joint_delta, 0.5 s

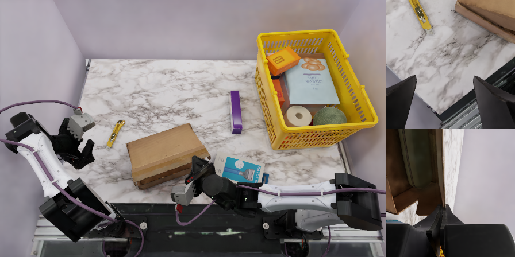R joints 79 78 38 15 31 -68, 184 39 179, 65 67 -36, 37 14 92, 2. L joints 42 77 70 -78 38 82, 217 399 184, 45 -40 -80, -66 -75 0, 80. Camera -131 38 983, 48 0 -88, 0 -100 0

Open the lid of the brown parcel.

R402522719274382483498 L500500500500500500501
